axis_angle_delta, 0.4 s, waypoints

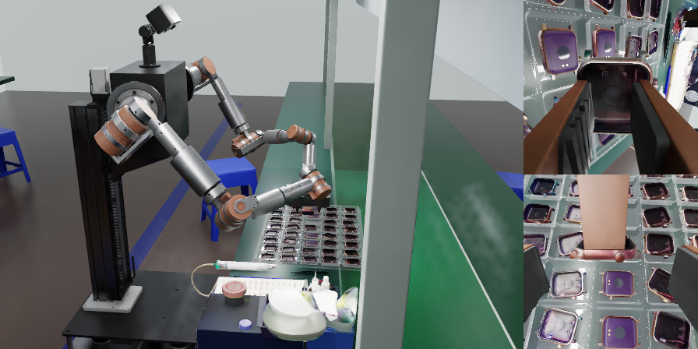R 503 -52 126, 1 70 -71, 100 0 1, 67. L 501 -6 102, 1 -71 -70, 0 -70 71, 19. Camera 517 -1776 874, -10 93 -34, 99 10 0

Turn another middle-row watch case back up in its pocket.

right position: -0.1 2.0 -1.7; rotation: 0.00 0.67 -0.74 0.7; gripper: 6.6
left rotation: 0.80 -0.49 0.35 0.1; gripper: 3.0
